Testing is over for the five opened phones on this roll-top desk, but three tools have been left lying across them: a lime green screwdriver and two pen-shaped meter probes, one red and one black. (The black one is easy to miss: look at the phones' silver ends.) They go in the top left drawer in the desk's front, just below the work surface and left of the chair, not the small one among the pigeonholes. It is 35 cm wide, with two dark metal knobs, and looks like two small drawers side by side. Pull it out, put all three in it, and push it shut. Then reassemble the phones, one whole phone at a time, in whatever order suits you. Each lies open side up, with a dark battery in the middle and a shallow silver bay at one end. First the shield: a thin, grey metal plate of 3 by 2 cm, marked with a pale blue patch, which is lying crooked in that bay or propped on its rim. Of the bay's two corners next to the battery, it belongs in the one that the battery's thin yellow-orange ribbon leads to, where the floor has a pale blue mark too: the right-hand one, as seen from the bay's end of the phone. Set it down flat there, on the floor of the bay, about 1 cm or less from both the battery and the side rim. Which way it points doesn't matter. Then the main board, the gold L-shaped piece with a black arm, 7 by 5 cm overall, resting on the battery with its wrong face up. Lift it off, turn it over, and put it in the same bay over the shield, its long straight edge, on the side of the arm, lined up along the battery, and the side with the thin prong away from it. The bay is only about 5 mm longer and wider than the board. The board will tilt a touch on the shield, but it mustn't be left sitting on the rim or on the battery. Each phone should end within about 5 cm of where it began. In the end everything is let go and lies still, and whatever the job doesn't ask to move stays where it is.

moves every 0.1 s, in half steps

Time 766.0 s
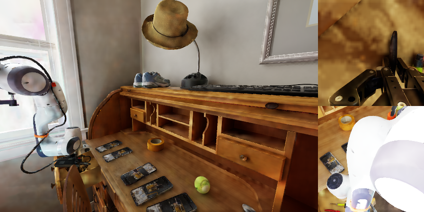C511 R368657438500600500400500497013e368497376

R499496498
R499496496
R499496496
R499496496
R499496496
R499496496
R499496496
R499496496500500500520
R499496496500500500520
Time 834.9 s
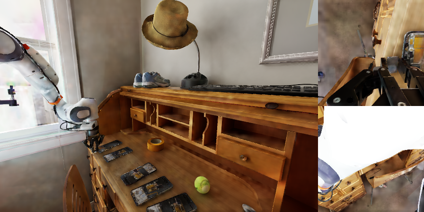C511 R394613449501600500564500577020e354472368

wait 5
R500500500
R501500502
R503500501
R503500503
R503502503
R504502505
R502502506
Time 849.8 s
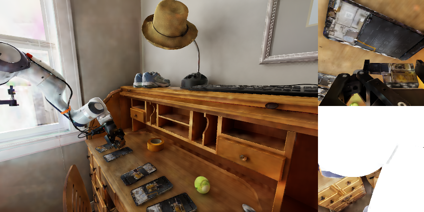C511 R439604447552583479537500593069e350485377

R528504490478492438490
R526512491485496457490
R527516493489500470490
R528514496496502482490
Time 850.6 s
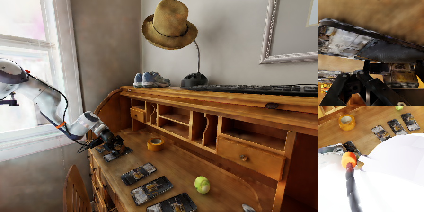C511 R440613446573564475533500595069e338500384

R517492500
R516488498
R516486498
R518486498
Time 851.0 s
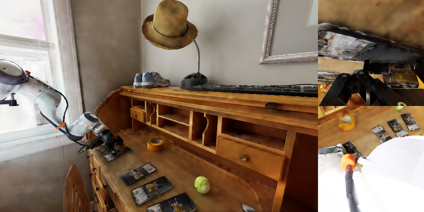C511 R440613446573563475533500595069e338501384

R518486498
R516486497
R509490495
R503494497
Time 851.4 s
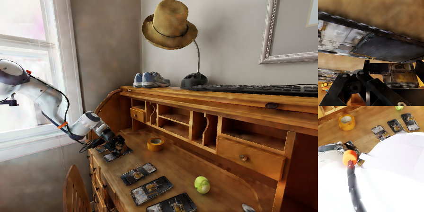C511 R443612446573563474534499594069e339501384

R497498497
R496500499
R496502499
R494502500
R494502500
R496502499
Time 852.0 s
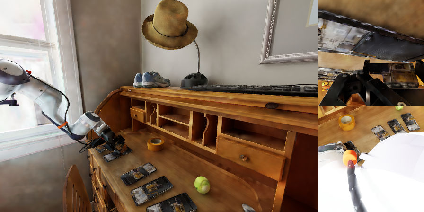C511 R443611446574562473534499594069e339501384

hold
hold
hold
R499498498500500500516
R499498498500500500516
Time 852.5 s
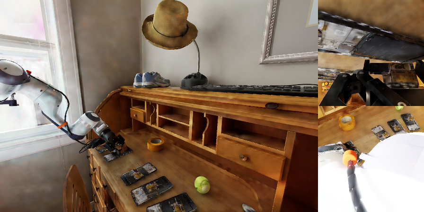C511 R442611446574562473534499594072e339501384

R497498499500500500516
R497498499500500500510
R497492499
R499486498
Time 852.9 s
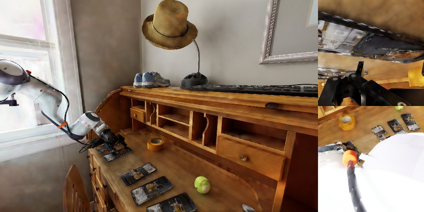C511 R442611446574562473534499594085e339501384

R499474498501500504500
R499460498503500508500
R497460497508500523500
R495464493511500538500
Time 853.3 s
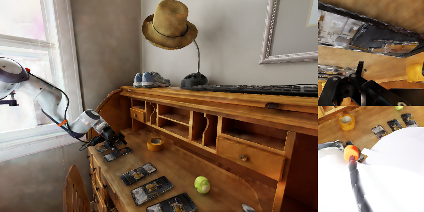C511 R442608447572564474535498594085e341497383

R492478490519498559500
R489490493525498576500
R488492496531498582500
R487490498534496584500
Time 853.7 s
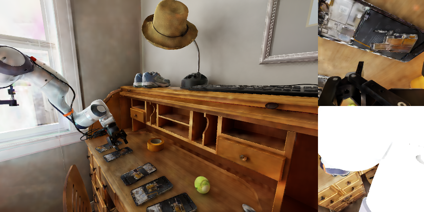C511 R443607446548586480536501593085e354487376

R481490500535496581500
R477494502534496579500
R477506502528496567500
R480516503524496555500
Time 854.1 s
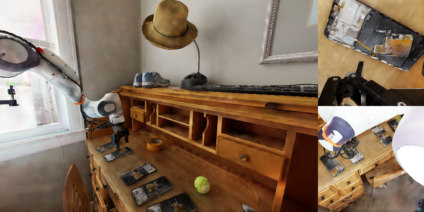C511 R442606446514599494536500593085e371481367

R483522506515496537500
R484528508510498524500
R486526509507498513500
R491524510503498509500
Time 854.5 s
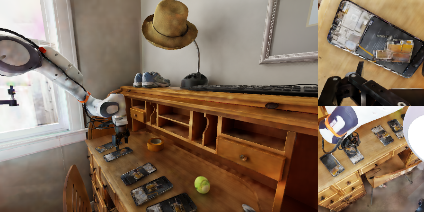C511 R440607446503600499535500594085e376481364

R494522506503500508500
R499518504504500505500
R503516503504500505500
R503516503504500505500
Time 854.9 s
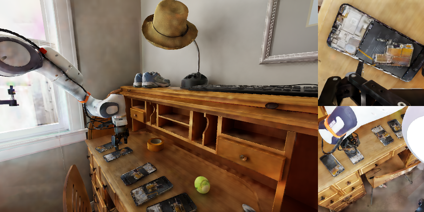C511 R439608447502600499534500594085e376482364

R505514502
R506512500
R506506500
R504502501
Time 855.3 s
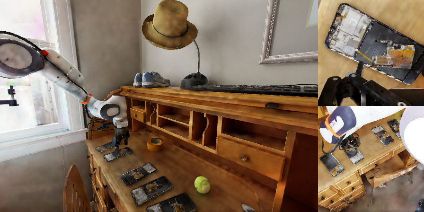C511 R439610447500600500534500594085e377483365

hold
hold
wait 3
R500506500500502500500
R501512502500506500500
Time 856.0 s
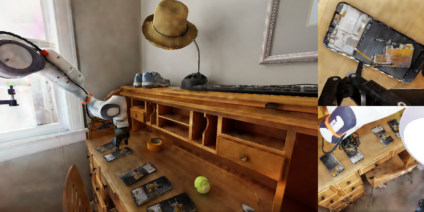C511 R440610447500600500535500594085e377484365

R501524504500510500500
R505534507499514498500
R505536507499514498500
R503534508499512498500
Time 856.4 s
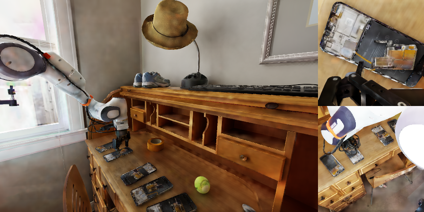C511 R440613447500600500538500593085e377486366

R503524508499510498500
R503516508499508498500
R502508506499508498500
R502502506500506500500
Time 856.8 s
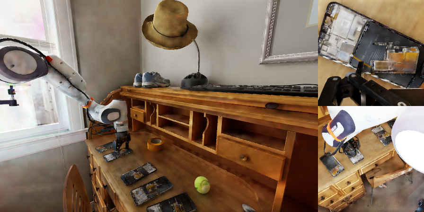C511 R440616447500600500539500592085e377488367

R501502504
hold
hold
hold
hold
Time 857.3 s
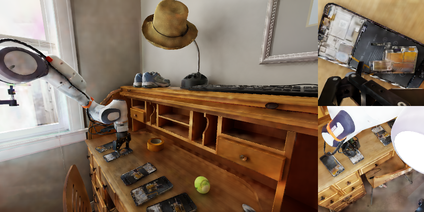C511 R441616447500600501541499591085e377488367

hold
hold
hold
hold
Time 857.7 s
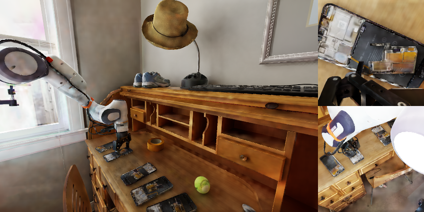C511 R441616448500600501542499591085e377488367

R497500499498500501460
R497502499498500501460
R497502499498500501460
R497502499498500501460
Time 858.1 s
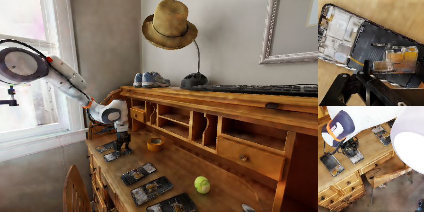C511 R441616448501600501542499591069e377488367

R497498497498500501460
R496498495498500501460
R499492496498500501460
R499488496
R499476496
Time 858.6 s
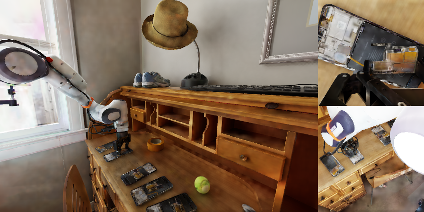C511 R441616448500600501542499591069e377488367

R498464494
R490456489498482501490
R481452481498468501490
R465456466497434499490
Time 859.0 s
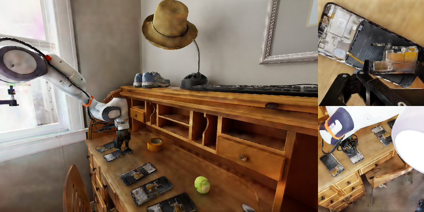C511 R441612449501600501535499594069e377487366

R449462452497406499490
R436472440498384501490
R433476437500374500490
R435482436502374499490
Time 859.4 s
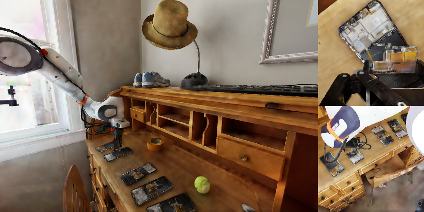C511 R434611444500600499483501598069e377481363

R435486436502374499490
R445494445502398499490
R457500456502420499490
R472504468504450499490
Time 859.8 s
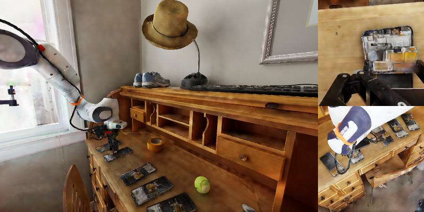C511 R427613439499600499440500580069e378477359

R484506478503470497490
R490504482503482497490
R493502487503486497490
R495500491503488497490
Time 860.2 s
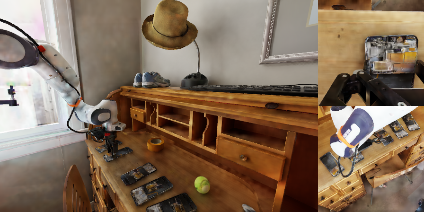C511 R425615437499600499435500576069e379476358

R497498492503490497490
R498496494503490497490
R498496494503490497490
R498496494503492497490
R498496494503492497490
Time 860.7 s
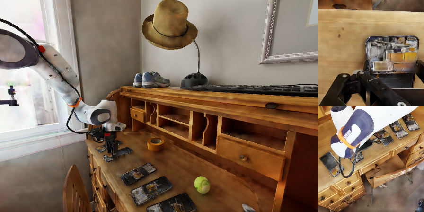C511 R425615437499600499434500575069e379476358

R498496494504492499490
R498494494
R498492494
R498490494
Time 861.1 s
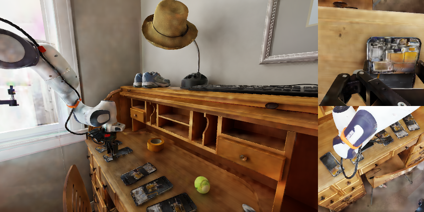C511 R425616437500600501432499573069e380476357

R497490497
R497492499
R497496499
hold
